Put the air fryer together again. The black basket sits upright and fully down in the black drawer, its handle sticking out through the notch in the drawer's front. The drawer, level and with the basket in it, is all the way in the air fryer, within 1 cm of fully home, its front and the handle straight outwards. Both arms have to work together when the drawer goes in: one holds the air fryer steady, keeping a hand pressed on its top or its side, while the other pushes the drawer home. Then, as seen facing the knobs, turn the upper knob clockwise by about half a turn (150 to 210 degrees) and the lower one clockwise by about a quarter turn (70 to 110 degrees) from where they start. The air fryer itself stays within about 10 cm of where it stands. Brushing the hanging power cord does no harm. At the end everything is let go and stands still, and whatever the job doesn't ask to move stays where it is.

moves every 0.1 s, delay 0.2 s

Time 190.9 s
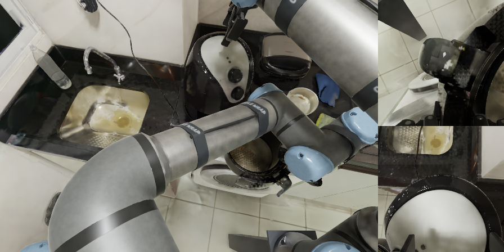C563 R528603380469595504514500599087 L585665298495600502418495557031

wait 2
R501506500
R501516500
R501521500
R501519500
R501514500
R501508500
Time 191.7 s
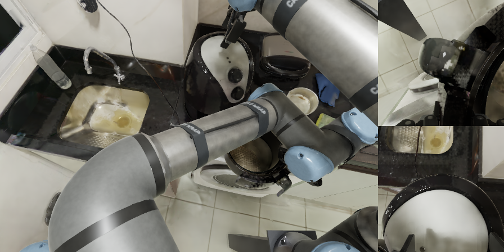C563 R528606380469595504514500599087 L585665298495600502418495557031

R501505500
R501502500
hold
hold
hold
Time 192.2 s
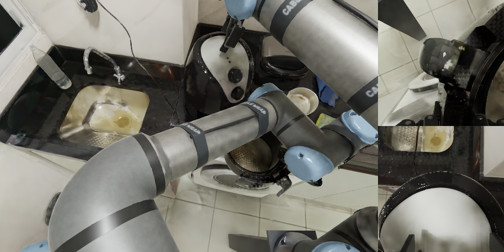C563 R528609380469595504514500599087 L585665298495600502418495557031

hold
hold
R499498499
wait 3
R499500500501500500470
R499501500501500500470
R500503500500500500470
R500505500
R501506500500500500482
